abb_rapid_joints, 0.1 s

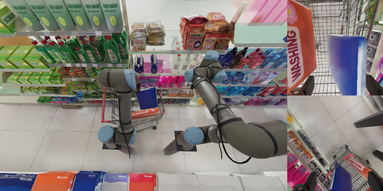R joints -80 -76 -114 -79 91 -226, 400 -370 -49, -1 0 -100, -83 56 1, 88. L joints -92 -128 -111 -29 81 260, 563 111 -391, 3 -13 -99, 99 14 1, 87. Camera -178 13 740, 51 4 -86, 2 -100 -3
T_ROB_R: MoveAbsJ [-80.5,-75.7,-114.2,-79.1,90.6,-226.3], vmax, fine, tool0;
T_ROB_R: g_MoveTo 87.6;
T_ROB_L: MoveAbsJ [-92.1,-127.9,-111.2,-29.5,80.9,259.7], vmax, fine, tool0;
T_ROB_L: g_MoveTo 86.9;

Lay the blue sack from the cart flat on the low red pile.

T_ROB_L: MoveAbsJ [-95.4,-135.9,-98.5,-36.0,81.2,257.1], vmax, fine, tool0;
T_ROB_L: g_MoveTo 87.5;
